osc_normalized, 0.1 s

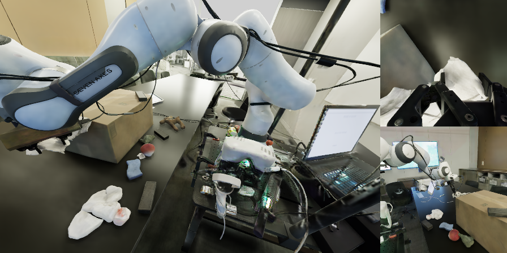R 722 382 230, 28 -11 -95, 34 94 -1, 58. Camera 193 565 595, 17 -83 -53, -95 -29 15

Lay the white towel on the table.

[-0.028, 0.026, -0.064, -0.001, -0.008, 0.002, 0.57]
